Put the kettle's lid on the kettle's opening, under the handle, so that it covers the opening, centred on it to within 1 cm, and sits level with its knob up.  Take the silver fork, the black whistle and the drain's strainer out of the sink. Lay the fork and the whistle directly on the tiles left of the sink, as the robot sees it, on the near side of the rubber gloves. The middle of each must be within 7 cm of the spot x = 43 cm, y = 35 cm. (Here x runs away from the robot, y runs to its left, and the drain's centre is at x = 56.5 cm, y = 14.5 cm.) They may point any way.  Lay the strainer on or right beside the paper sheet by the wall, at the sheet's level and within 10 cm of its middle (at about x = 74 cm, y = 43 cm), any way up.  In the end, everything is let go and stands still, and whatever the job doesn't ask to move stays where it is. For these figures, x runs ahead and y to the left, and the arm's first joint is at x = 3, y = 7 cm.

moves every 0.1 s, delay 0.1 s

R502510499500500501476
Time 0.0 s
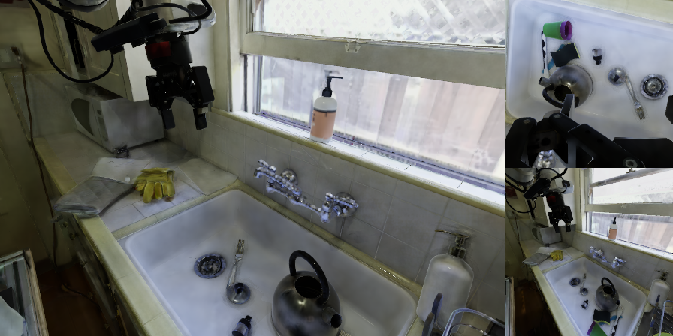C527 R472547372515598485420521556088e370464307

R505520499500499501476
R511547498500498503480
R518569497501497503490
R523587494501496505500
R526596492500496505500
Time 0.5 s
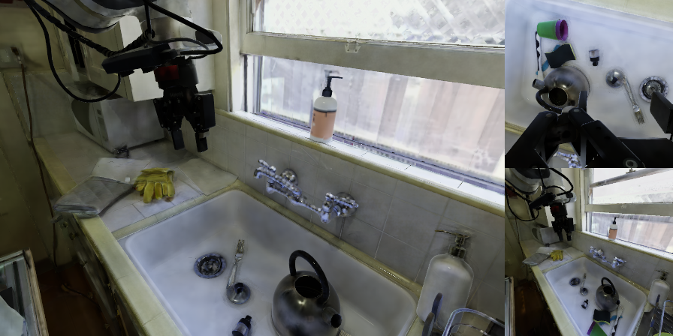C527 R474563372512598486419518555064e377463312

R528598491500496505500
R528597492500495505500
R529597493500495505500
R529597493500495505500
R530598494500495505500
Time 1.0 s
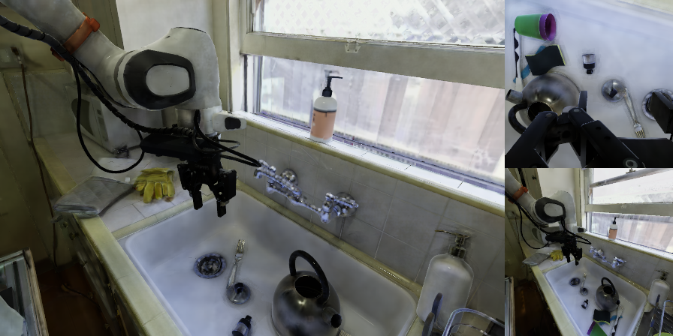C527 R482595370506599486416513552064e395464325

R530598495500495506500
R533598496501496506500
R535599497501496506500
R536600498501496505500
R535601499501495505500
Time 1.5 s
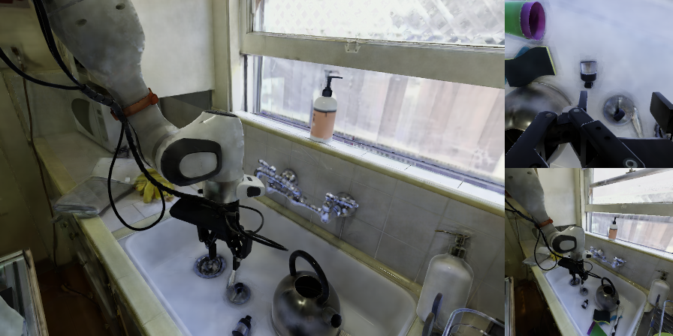C527 R490633366499599486412506548064e424478344

R532593501501496505500
R530584502502496505500
R526563504502497503500
R522545505502498502500
R517525505
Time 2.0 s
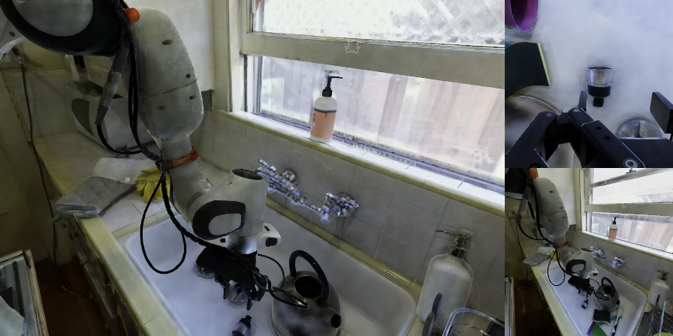C527 R497662365494599485410501544064e443498352

R512511506
R509503505
R506499504
R505499503
R503499502
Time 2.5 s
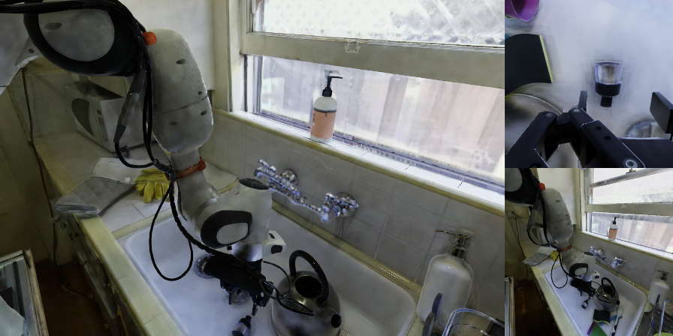C527 R499665366494599485410501544064e446503353

R503500501
hold
hold
hold
hold
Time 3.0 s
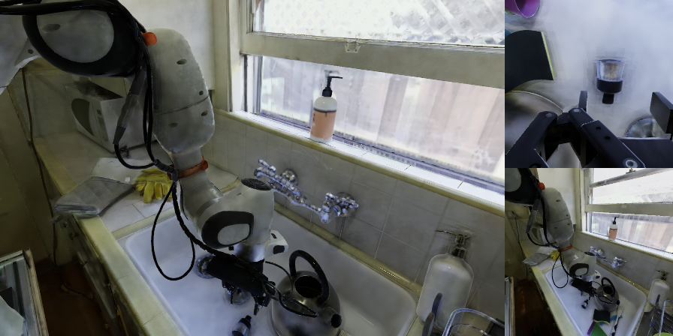C527 R500664366494599487410500543064e447504352

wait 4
R500509499
R499518498
R499534497500501500500
R500546496
R501547496501502499500
R502544496
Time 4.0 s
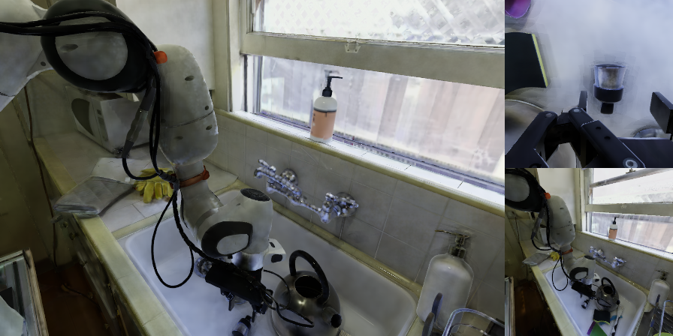C527 R498674365492599487410499544064e450510353

R503534498
R504526500
R505515501
R504508502
R504503502
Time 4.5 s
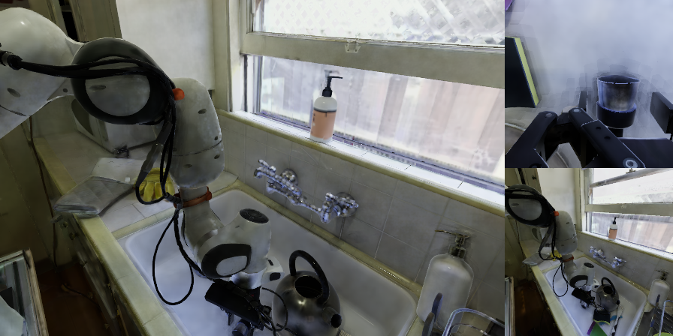C527 R498684364492599487410499544064e453519354

R503500502
R502499502
hold
hold
hold
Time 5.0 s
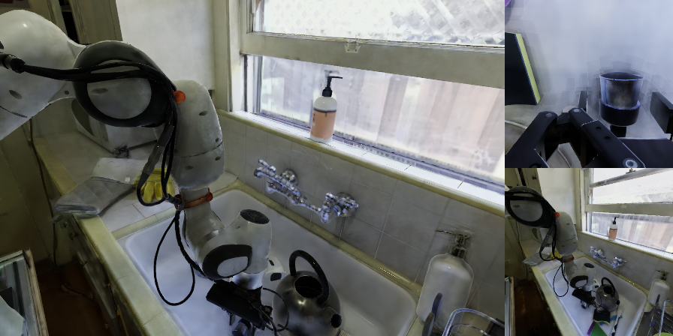C527 R499684364493599487410499544064e454519354

hold
hold
hold
R498500499499501500460
R498500499499500500460
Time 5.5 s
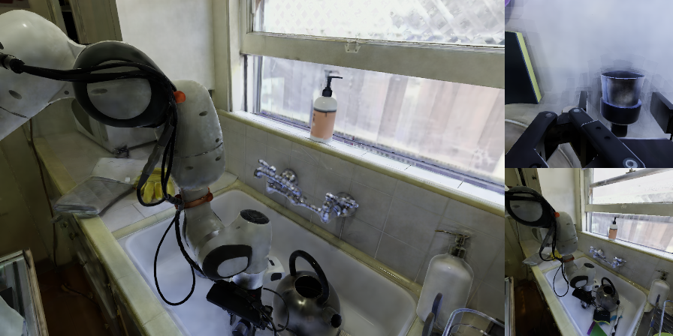C527 R499684364493599488411499545060e454519354

R499500499499500500460
R499500499499500500460
R499500499499500500460
R499500499499499500460
R499500499499499500460
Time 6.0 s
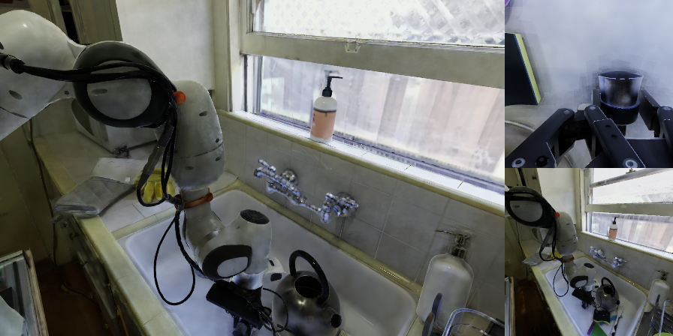C527 R499684364493599488411500545041e454519354

hold
hold
hold
hold
R500490500
R501479501
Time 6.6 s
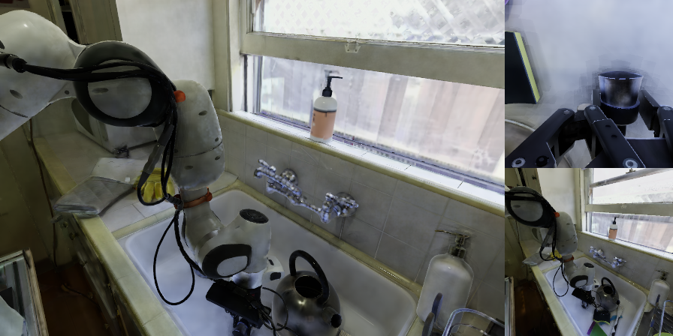C527 R499684365493599487411500545041e453518354

R500453506
R498428510
R481414520500502501490
R464408528500504501490
R442419537500506502490
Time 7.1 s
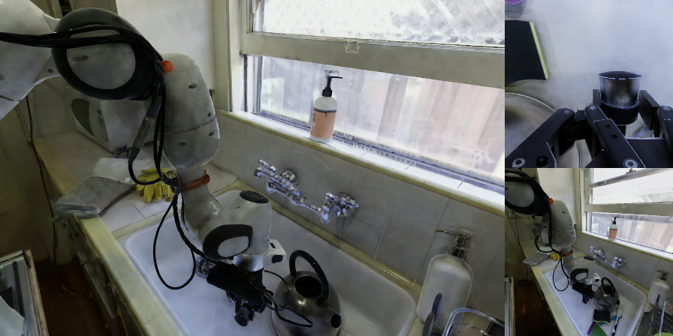C527 R499667370495599488411501546041e446506355

R426431542499507502490
R418442544499508503490
R416447544500508502490
R419449543500508502490
R422448542500509502490
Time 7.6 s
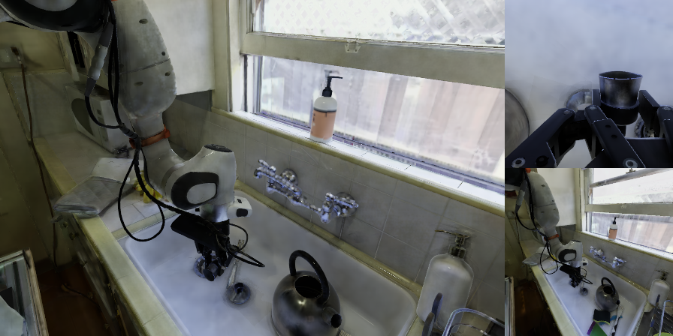C527 R472649389494599488415502552041e428487358

R424448542500509502490
R425447542501509502490
R425450543501509502490
R425453543501509502490
R424461545500509501490
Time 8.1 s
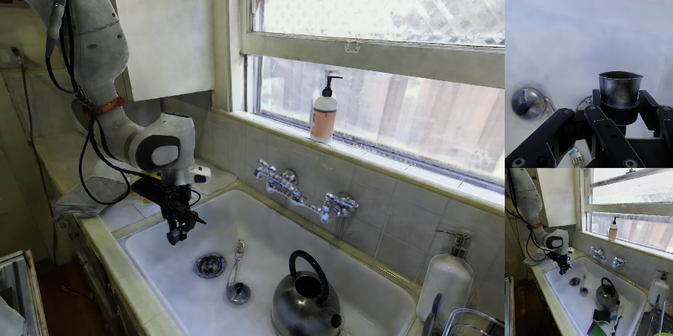C527 R447636405493599489419501559041e413477358

R424469547500509501490
R423479549500509502490
R423487550500509502490
R425491552499508502490
R427494555499508502490
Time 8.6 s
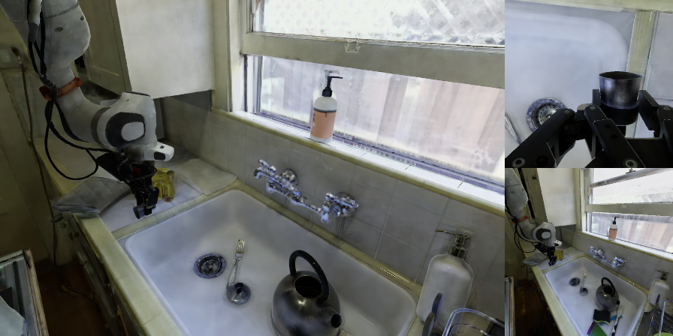C527 R418629423493599491426501567041e401474358

R437507551499508502490
R447520546499507503490
R469530531498505503490
R487535521498503503490
R498532515500502502490
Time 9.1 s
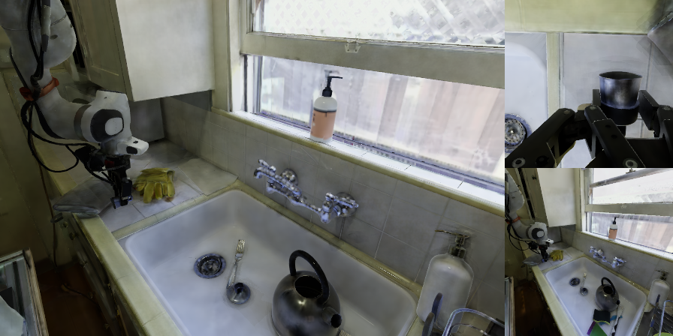C527 R395634436491599490430501572041e396478367

R503526513
R503516512
R503507512
R502501512
R502501510
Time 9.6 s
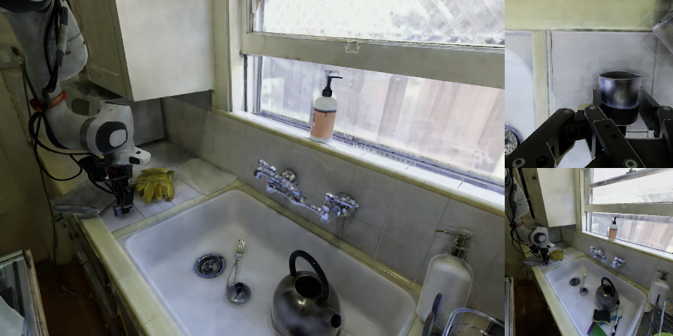C527 R395640437490599489431501572041e397483373

R502502510
R502501508
R501501506
R501501503
hold
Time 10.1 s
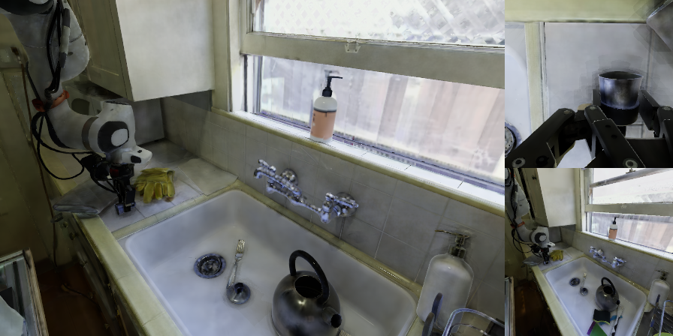C527 R396640439491599491431500572041e397484373

hold
R500501498
R500501498
R500501498
R500501498
R500501498
R500501498
R500501498
R500501498499500501519
R500501498499500501519
R500501498499500501519
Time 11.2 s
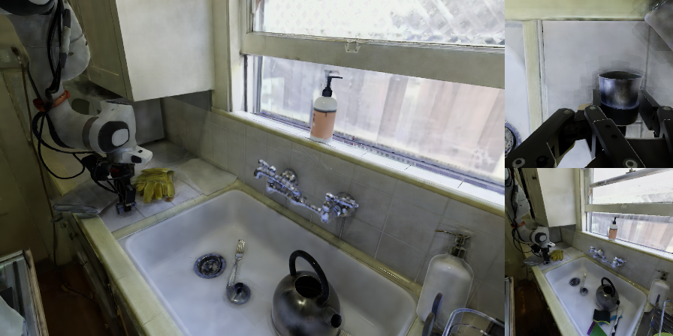C527 R396640439490599491432500573045e398484374

R499499500500499500511
R498495503
R497493505
R498494503
R499495501
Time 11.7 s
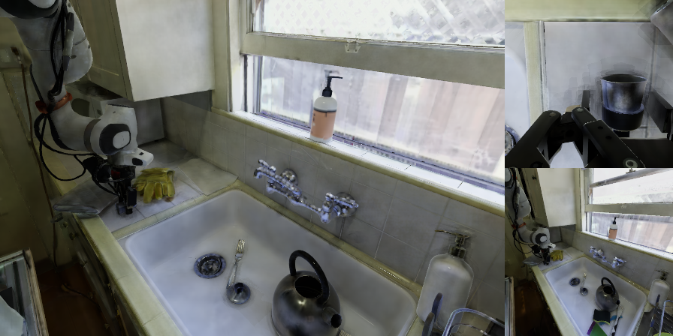C527 R396641439489599490432500573060e398485374

R500495499
R500496498
R500497498
R500498497
R502489497
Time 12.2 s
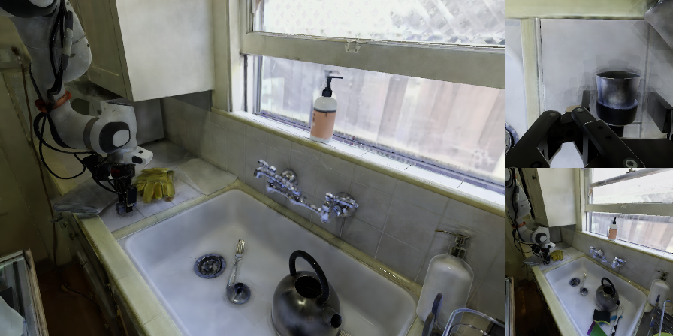C527 R395640440490599491431499573060e398484373

R504480497
R523466494500497500500
R541455490500494499500
R565466481501490499500
R581481474502488498500
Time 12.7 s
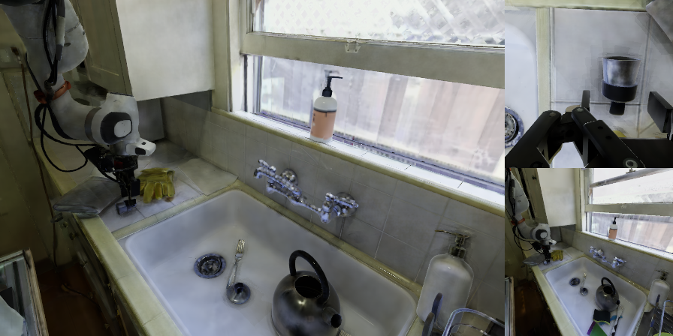C527 R404630441491599492427499569060e399480368

R588498469502485498500
R589509467502484498500
R587519471503483498500
R586527477504483497500
R582541483505482497500
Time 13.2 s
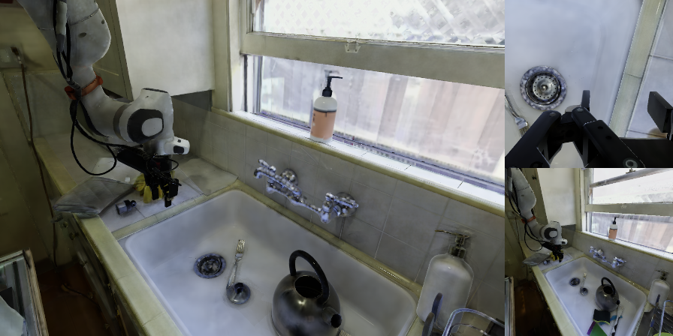C527 R434629430494600494417498556060e408478362

R579553488504482497500
R576564493504482498500
R576570496504483498500
R576574498505483498500
R577575498505483497500
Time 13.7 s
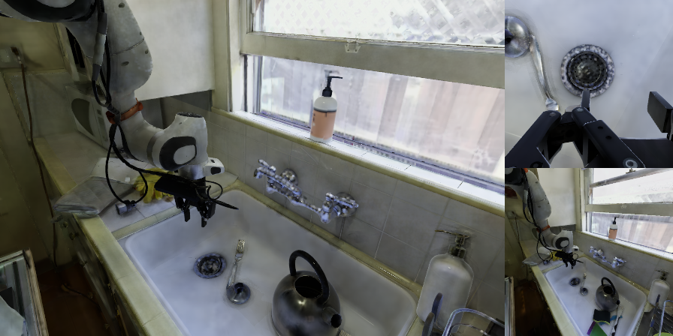C527 R461644423497600497407499537060e423488365

R571569499505484497500
R564564501505486498500
R549550504504489498500
R536539507504492499500
R521526510503495499500
